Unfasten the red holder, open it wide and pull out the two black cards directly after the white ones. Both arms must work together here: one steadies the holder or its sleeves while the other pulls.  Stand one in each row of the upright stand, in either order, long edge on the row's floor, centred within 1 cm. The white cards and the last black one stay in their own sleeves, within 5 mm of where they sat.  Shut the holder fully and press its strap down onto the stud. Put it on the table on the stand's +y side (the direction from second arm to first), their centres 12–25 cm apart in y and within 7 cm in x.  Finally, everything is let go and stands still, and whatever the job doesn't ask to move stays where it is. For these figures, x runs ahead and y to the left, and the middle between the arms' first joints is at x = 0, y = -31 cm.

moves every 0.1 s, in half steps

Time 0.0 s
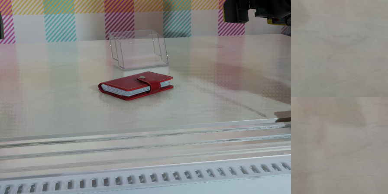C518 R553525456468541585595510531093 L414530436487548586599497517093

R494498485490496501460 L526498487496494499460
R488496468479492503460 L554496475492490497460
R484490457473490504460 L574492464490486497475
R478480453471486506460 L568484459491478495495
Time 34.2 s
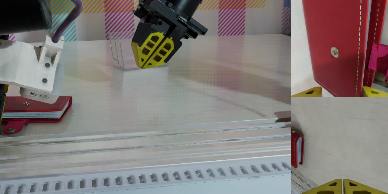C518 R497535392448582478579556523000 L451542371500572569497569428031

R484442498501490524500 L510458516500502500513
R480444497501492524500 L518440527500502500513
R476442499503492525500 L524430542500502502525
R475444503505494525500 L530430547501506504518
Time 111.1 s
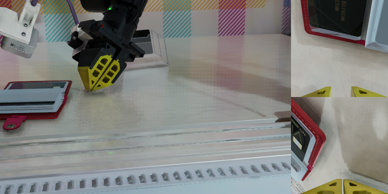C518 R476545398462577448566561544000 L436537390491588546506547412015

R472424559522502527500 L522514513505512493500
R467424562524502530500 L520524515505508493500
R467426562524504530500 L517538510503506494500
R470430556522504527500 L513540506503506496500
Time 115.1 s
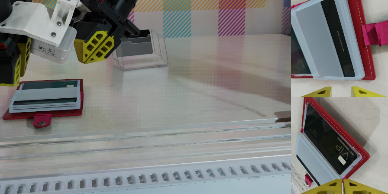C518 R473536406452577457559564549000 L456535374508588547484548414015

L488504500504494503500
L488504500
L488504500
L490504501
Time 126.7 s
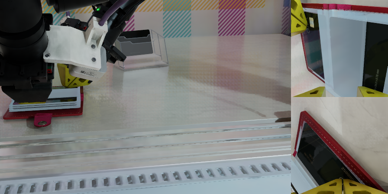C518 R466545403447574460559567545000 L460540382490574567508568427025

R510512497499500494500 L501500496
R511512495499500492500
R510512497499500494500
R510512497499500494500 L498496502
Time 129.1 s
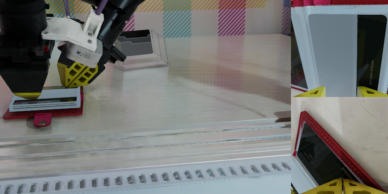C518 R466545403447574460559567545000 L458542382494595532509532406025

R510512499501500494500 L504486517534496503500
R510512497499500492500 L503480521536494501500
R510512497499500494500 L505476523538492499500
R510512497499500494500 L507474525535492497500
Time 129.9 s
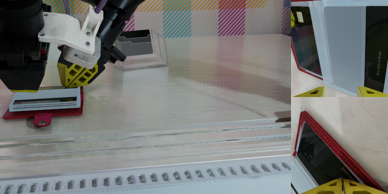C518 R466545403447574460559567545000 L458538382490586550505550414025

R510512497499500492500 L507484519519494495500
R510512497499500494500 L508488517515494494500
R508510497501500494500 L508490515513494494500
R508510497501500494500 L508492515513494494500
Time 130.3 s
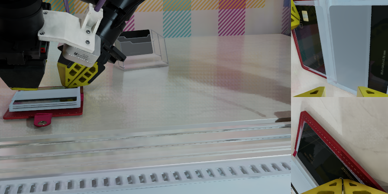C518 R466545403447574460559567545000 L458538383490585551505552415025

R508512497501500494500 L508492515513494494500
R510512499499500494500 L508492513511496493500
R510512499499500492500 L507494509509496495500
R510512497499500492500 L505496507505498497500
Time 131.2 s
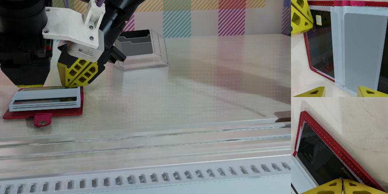C518 R466545403447574460559567545000 L459537385491582556509557418025

R511486495499500492500 L501502476516500502500
R509476493501500494500 L502506474518500503500
R512466490501500494500 L498504484518496503500
R514466474501500494500 L492506497516492502500
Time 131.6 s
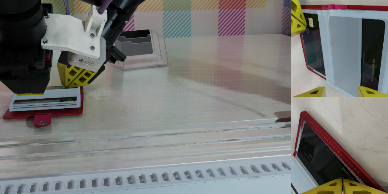C518 R466545403447574460559567545000 L460538380492578563506563423025

R515466464501502494500 L492510501512494502500
R515466462501502494500 L492512503506494503500
R512468459 L494510503
R505468464 L497510504
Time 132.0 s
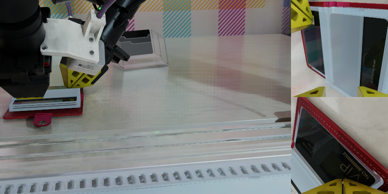C518 R467545400448576461562565544000 L459539381491575565508566425025

R505470462 L498510502
R505470466 L496510501
R505472466 L494510501
R505472466 L492510501
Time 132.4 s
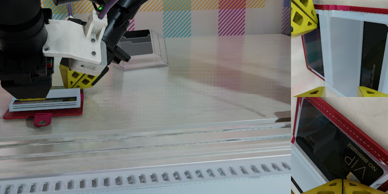C518 R468545398448576462562565544000 L460539381492575565509566425025

R505474462 L492510501499500506500
R506474460 L492510501499500506500
R505474466 L494510501499500506500
R506474471 L492508501499500506500
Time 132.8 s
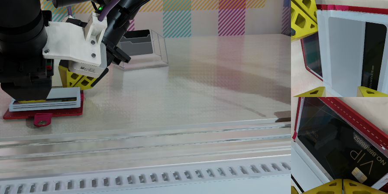C518 R468545396447576462562565544000 L460540381491575565509566425025

R506474475 L494506501499500506500
R505474477 L494504501
R505474477 L496504501
R505474477 L496502499
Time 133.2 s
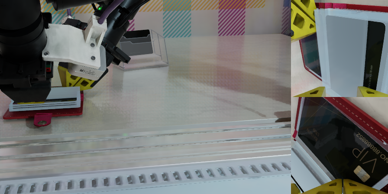C518 R468545395448576462562565545000 L460540381491575565508566425025

R507474481
R504476488
R501476496
R493476505499500506500
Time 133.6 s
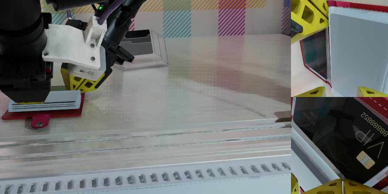C518 R470545392452578460565562544000 L459540381490575566508566426025

R489476509501500508500
R484480510503500510500
R484482510503500510500
R484484510501500510500
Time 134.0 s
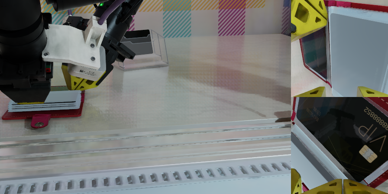C518 R471543391452578460564562544000 L459540381490575566508566426025

R487488508501500508500
R487490506501498506500
R487492506503498506500
R487492508503500506500
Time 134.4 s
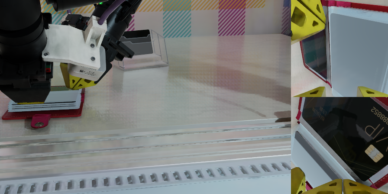C518 R470542391451577459563564544000 L459540381490575566508566426025

R489494507
R493496505
R495498505
R497498504
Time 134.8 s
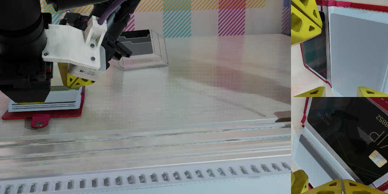C518 R469542392449576460562564545000 L459540381490575566508566426025

hold
hold
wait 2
R500494502 L501498494486500498500
R500488502 L501494490472500496500
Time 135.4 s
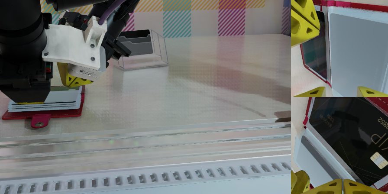C518 R468542392449576460562565545000 L459540381490576564508565424025

R502488502 L504494484460500494500
R504492501 L505496480452502493500
R508496497 L509498477449504491500
R508498497 L512500475447506489500
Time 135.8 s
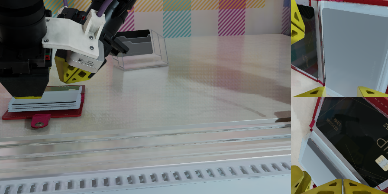C518 R468540392448576461561565545000 L459540380490586550511551415025

R508500497 L512500473447506489500
R508500497 L514500472447508489500
R508500497 L514504476459508492500
R506500497 L511506477473508494500
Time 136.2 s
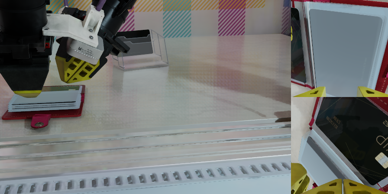C518 R468540392449576461561565545000 L459541379493595529513530405025

R504500499 L511506479482506496500
L510502487489504494500
L508500489491502495500
L507500491492502497500
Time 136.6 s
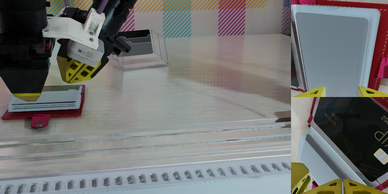C518 R469540392449576460562564545000 L459541378494596526511527404025

L507498493492500497500
L507498493494500497500
L507498493494500497500
L507498493494500497500
L505498495
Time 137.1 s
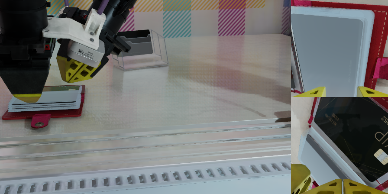C518 R469540392449576460562564545000 L460542377495597524511524404025

L504498499
L502496502
hold
hold
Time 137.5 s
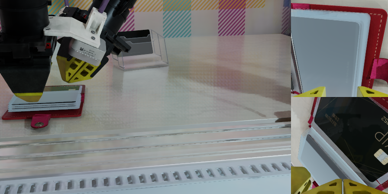C518 R469540392449576460562564545000 L460541377495597523511523403025

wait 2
L500500502
L500502502
L500504502
L500506502
L500506502
L499508504
L499508504
L501510504
L501508506
L503508508
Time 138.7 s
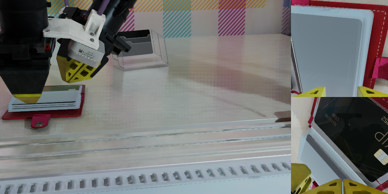C518 R469540392449576460562564545000 L459542377494597522512523403025

L502506512
L504506515
L506504517
L508504517
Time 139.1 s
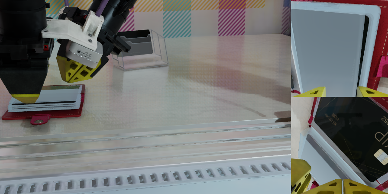C518 R469540392449576460562564545000 L459542378494597521512522403025

L508504517505502497500
L507504519505502497500
L507504519505502497500
L507504521506502497500
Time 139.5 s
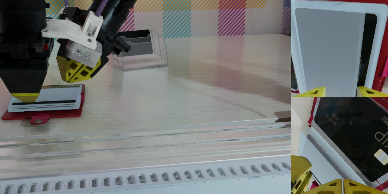C518 R469540392449576460562564545000 L458542379493598521512522403025

L507504521506502497500
L509502523506502497500
L509502521506502497500
L510502518506502497500
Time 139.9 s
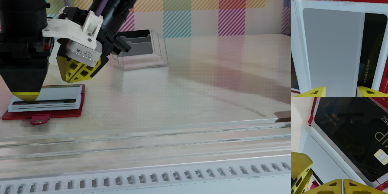C518 R469540392449576460562564545000 L458542380493598521512522403025

L510502514506502497500
L510502514506502497500
L508502513506502497500
L508502513506502497500
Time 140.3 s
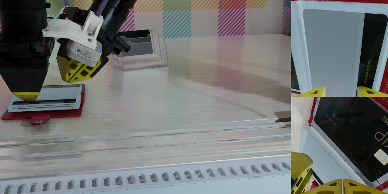C518 R469540392449576460562564545000 L458542380494597521511522403025

L508502513506502497500
L507502511506500497500
L503504506
L500504502
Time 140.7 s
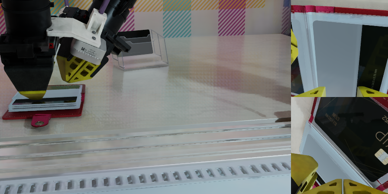C518 R469540392449576460562564545000 L460542382496597524511524404025

L494504497
L494504497
L494504497
L494504497
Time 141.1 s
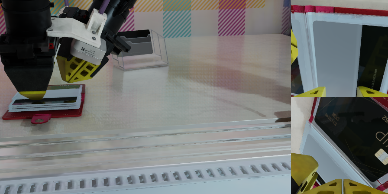C518 R469540392449576460562564545000 L460542382496597524511524404025

L494502497
L494502497
L494502497
L494502497
R500506502 L494502499
R499510504 L494502499
R501514506 L494502497
R499518506 L494502497
R499522506 L494502497
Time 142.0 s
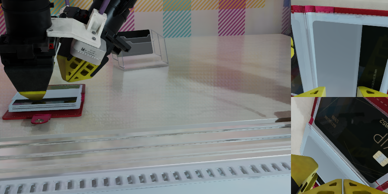C518 R468540393449576461562565545000 L460542382496597524511524404025

R499524504 L494502499
R502528500 L494500497514500504500
R502530500 L495498495527500506500
R504532499 L493496495539498508500
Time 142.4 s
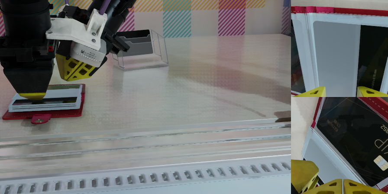C518 R468540393447576461561565545000 L460542382495595532509533406025

R504536499497498495500 L493496495541496508500
R506536497497498495500 L493494493540492506500
R506536497497498494500 L493494493540492504500
R505532497 L493494493540490504500
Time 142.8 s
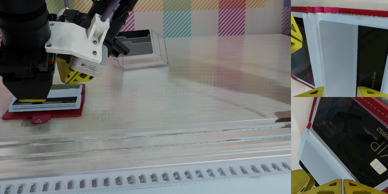C518 R468541393448576461561565546000 L460541382492584554505554416025

R505532497 L493492491540492502500
R505532497 L493494493528492500500
R505528497 L490496497516492500500
R505526497 L490498501506490499500
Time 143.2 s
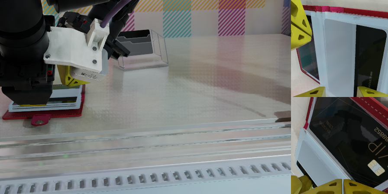C518 R468542393448576461561565546000 L460541381492575565506566425025

R505526497 L492498499502494500500
R505526497 L492498499
R505524497 L492498497
R505518495 L492498497
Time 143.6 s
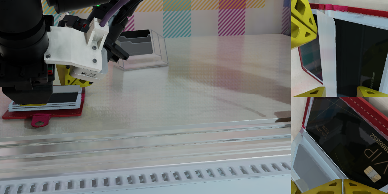C518 R468543394448576461561565546000 L460541381491575566508566426025

R507516493 L494498497
R507514493 L496498497
R507514493 L496500497
R509514493 L496500497
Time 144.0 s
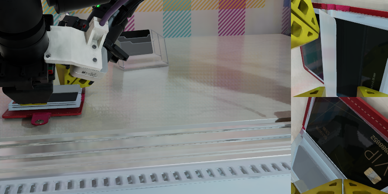C518 R467543394448576461561565545000 L460541381491574566509567426025

R509512495 L496500497
R511512495 L496500497
R510512497 L496500497
R508512497
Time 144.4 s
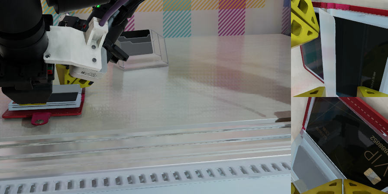C518 R467544394448575461560566545000 L460541381491574566508567426025

R508510497
R508510497
R508510497
R508510497
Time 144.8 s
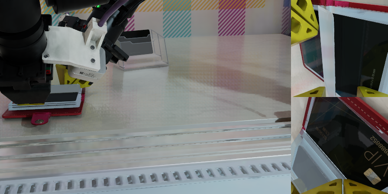C518 R467544394448575461560566545000 L459541381490574566508567426025

R508510497
R508510497
R508510497
R508510497
R508510497
R508510497 L501498508502500500500
R508510497 L500494516
R508510497 L499490524506500501508
R508510497 L502488531508500499508
R508510497 L503486535506500497505
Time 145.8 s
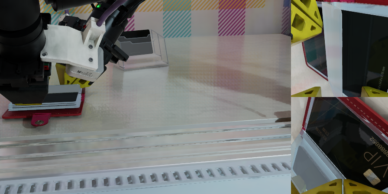C518 R467544394447575461560566545000 L458540383489574566506567426033

R508508497 L505486537506500497500
R510498497 L508488529507500495511
R512488500 L515490520507502493510
R525480510 L518490517505502493506
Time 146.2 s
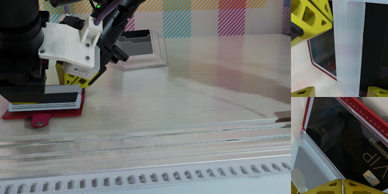C518 R467544394447575460560566545000 L457539385487574566505567426043

R537474521 L518492515505502493500
R554468532 L516492514505500491500
R567460542 L516492512505500491500
R561450551 L514494512505498491500
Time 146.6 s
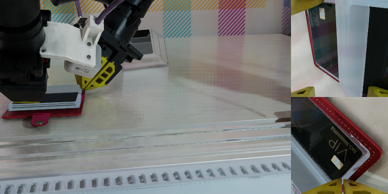C518 R475545399452577459564563544000 L457539386488573567505568427043

R556444558 L513496508503498492500
R530440545505498511500 L508484517
R502436529506498515500 L503474525
R482436516508496517500 L501466535
